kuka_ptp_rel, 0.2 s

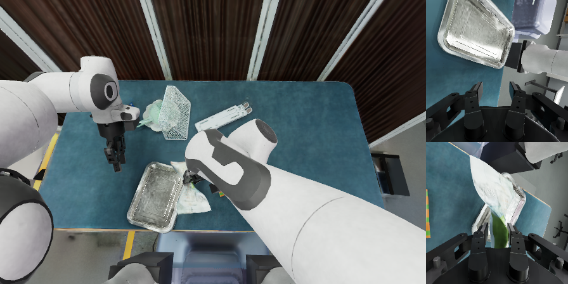R joints 15 -3 16 -148 61 137 96, 334 59 158, -19 58 -79, -28 74 61, 32. L joints 4 17 3 -119 2 92 41, 385 304 165, -69 -2 -72, -71 -15 68, 46. Camera 195 -16 843, 37 1 -93, 2 -100 0

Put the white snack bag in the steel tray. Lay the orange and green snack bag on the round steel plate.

R: PTP_REL {A1 2.99, A2 4.11, A3 2.87, A4 3.83, A5 1.53, A6 4.09, A7 3.05}
R: GRIP(31.9)
L: PTP_REL {A1 2.48, A2 0.48, A3 2.17, A4 1.01, A5 2.61, A6 -0.16, A7 3.75}
L: GRIP(45.6)
